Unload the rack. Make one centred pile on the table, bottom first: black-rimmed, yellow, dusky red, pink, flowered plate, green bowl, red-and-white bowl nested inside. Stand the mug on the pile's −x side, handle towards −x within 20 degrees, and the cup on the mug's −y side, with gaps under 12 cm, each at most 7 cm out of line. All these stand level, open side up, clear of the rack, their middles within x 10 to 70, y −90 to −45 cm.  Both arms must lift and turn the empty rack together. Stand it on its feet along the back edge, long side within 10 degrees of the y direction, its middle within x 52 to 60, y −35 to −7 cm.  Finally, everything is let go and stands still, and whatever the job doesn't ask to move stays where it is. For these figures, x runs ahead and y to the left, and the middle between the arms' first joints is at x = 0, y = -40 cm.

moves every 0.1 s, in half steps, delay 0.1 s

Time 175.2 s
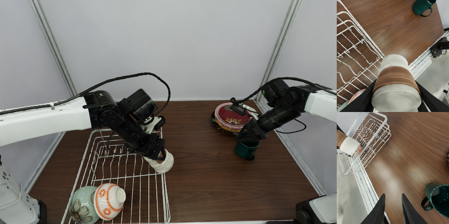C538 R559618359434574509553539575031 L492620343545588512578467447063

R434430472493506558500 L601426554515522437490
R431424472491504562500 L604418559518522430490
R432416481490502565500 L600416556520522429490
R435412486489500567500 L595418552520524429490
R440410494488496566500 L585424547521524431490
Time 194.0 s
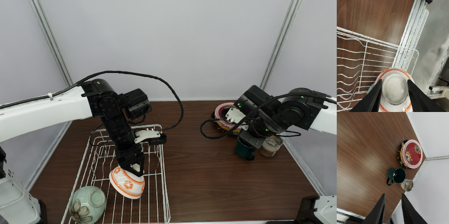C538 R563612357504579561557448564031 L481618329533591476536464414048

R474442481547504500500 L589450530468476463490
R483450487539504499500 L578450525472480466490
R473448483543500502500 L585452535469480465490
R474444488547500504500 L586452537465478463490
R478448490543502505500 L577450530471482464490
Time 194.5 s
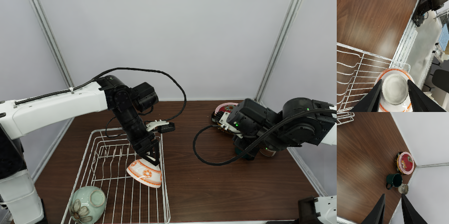C538 R557606352501566575553436556031 L492617335546583468543448426048

R463444485545498508500 L581452540468480463490
R458442488547498511500 L583450543465480463490
R460448492544498511500 L578446539470484462490
R448454485545494512500 L579452548467482461490
R443460483548496513500 L575454550464482461490
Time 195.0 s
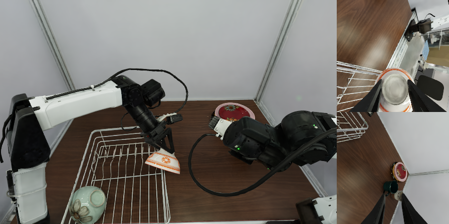C538 R548600346491551586548427548031 L502618345559571462546432443048

R449464486542496512500 L571448543470486462490
R442472482543494513500 L573452551467486461490
R443476483543496513500 L571454555464486461490
R451478485541498513500 L566450547469488460490
R455484488536498513500 L559454546469490460490
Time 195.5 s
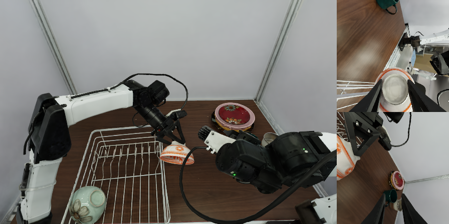C538 R537600342482533592546420538031 L513621355571557458544418463048

R466486495532502514500 L553450540473492463490
R475488497529504513500 L550448535473494463490
R476486496524502513500 L545450531476496465490
R484482496520504514500 L534444521484498470490
R490484499517504513500 L530442515487500471490
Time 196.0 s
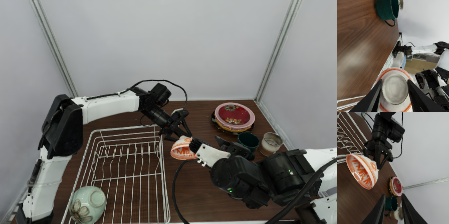C538 R533603341478523595547417531031 L519623363579544458539410479048

R496484500516506511500 L525446510487502471490
R497490499515506509500 L522454510485502472490
R500490500513506511500 L520464509484502474490
R500490500513506511500 L518468510484502477490
R501492502512506509500 L519466507486502478490
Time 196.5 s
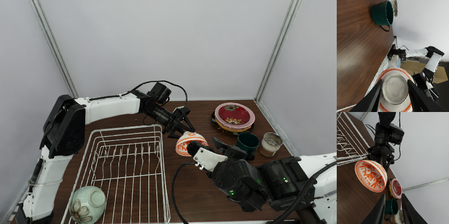C538 R531605341477518596548417527031 L522622365584536459534407487048

R504492502511506510500 L518462506488504477490
R504488502509506511500 L512460500492506479490
R505484501508506509500 L508458498495506480490
R504482500508506509500 L504460495497508483490
R504482500507506507500 L503462493497508483490
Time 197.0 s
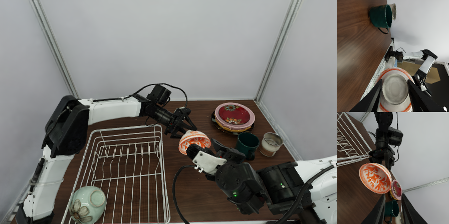C538 R531606341476515596548416526031 L524623367586531460531405492048

R507484500505508509500 L503458493500508484490
R509484499505508509500 L503462493501508486490
R507488500504506507500 L501470495501506490490
R504490500503504505500 L500476496500504493490
R503494501 L499482498
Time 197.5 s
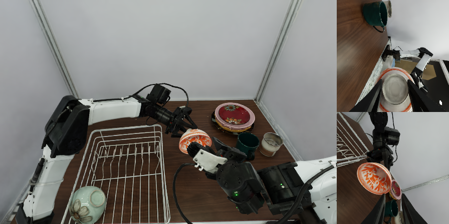C538 R532604342478512597551417522031 L524619366586526456525403493048

L500486500
L501490502
L501492502
L501492502
L501492502
L501492502
L501492502
L500492500
L500494500
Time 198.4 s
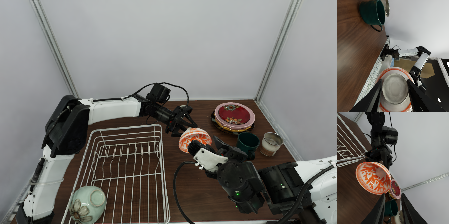C538 R532603342479511597552417521031 L524618366586524456524403493048

L500496500
L498496501
L500496500
L500496500
L498496501
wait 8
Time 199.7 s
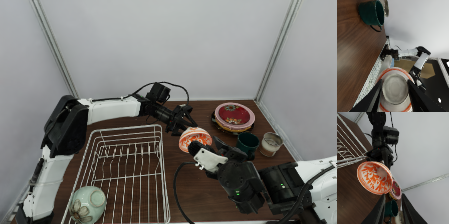C538 R532604342478512597552417522031 L524617366586525456524403493048

hold
R498504508
R496506516
R493508535498498501500
R489506544499496505500
R487504548500496507500
R483498541501494506500
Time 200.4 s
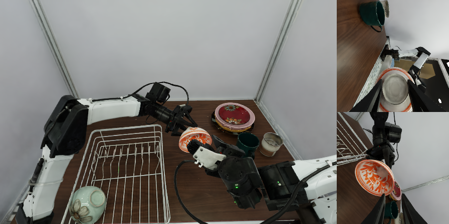C538 R532606347478513597550416523031 L524617366586525456524403493048

R480494533502494508500
R482496528501494506500
R485500525503496505500
R487500524
R487500522
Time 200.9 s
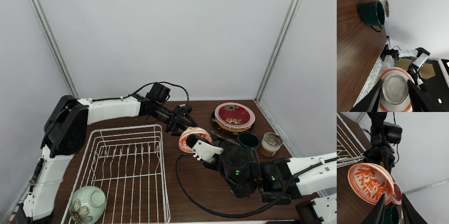C538 R531606351475512596550417524031 L524617366586525456524403493048

R489498521
R489498521
R492498517
R492498514
R492498510
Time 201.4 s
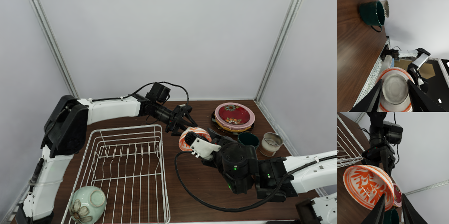C538 R530606353474512596550417524031 L524617366586525456524403493048

R494498509
R494498509
R496498509
R495498508
R497496507
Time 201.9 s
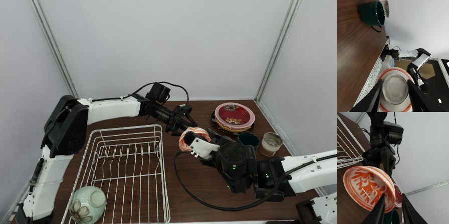C538 R529607354475512596551417524031 L524617366586525456524403493048

R497494502
R498496501
R500496500
hold
hold
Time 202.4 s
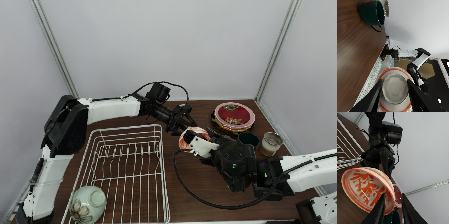C538 R529607355475511596552418523031 L524617366586525456524403493048

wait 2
R500498500500500500469
R500498500500500500469
R500498500500500500482
hold
L502500499500500500526
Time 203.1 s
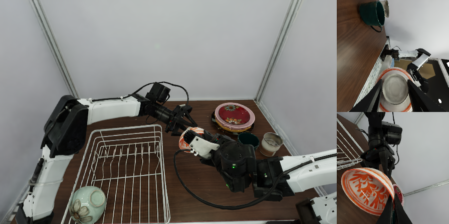C538 R529606355475511596552418523004 L524617366586525456524403493048

L502500499500500500526
L502500499500500500525
R500494500
R500492500
R500492500
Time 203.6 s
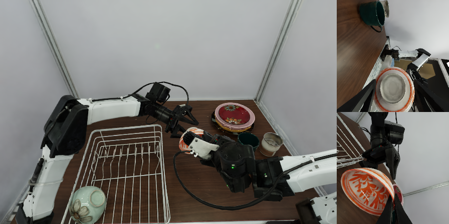C538 R529607354474512596550417524004 L524617366587525456524403493073

R500492500
R503494498 L497500502
R507494496 L493500504
R517498494 L484500508501500502500
R528504492499502503497 L475500508
R548520501492504498497 L462506502506504506495
R563536511486506492497 L453514491511506510495
R572556526476510487497 L449520470517510516500
R576572536469512484497 L446528451521512520500
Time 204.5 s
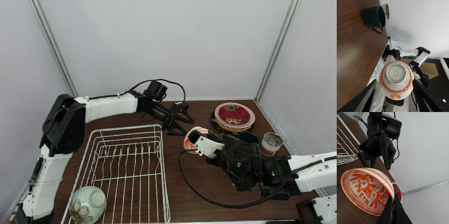C538 R536608356477516596550417525004 L519617368586528457524404486069

R562574528469510484497 L454530451520510521500
R563576523463510485497 L446536442525512525500
R565570522456512489497 L438548430528514530500
R554552516462510495497 L446558435521514531500
R554538516461514501497 L444558427524516535500
